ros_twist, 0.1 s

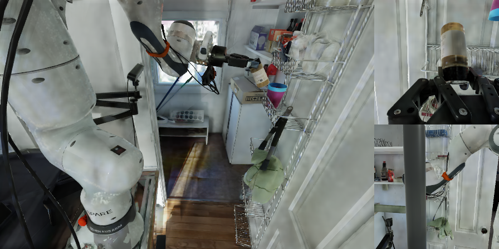R 482 327 462, 91 -40 -12, 40 91 -4, 44. Camera 192 -282 592, 6 84 -53, 100 -6 0

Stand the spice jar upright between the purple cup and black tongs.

twist: {linear: {x: 0.021, y: 0.010, z: -0.067}, angular: {x: 0.02, y: 0.03, z: 0.00}}
gripper: {position: 0.003}
